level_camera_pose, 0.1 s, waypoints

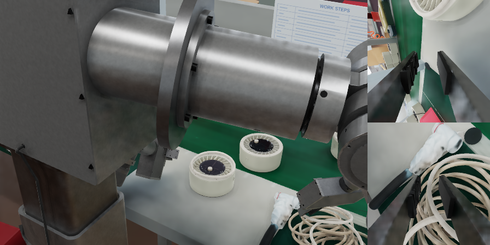R 324 799 887, -34 85 41, 91 19 37, 24. L -43 771 1110, 28 63 73, -24 78 -58, 25. Base. Camera 887, 0 51 86, 100 0 0
R581700472466585541591519537024 L489693527528563573476578442025 B500500500

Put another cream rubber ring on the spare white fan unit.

R581701471466585541591519537024 L489693528529563572475578442024
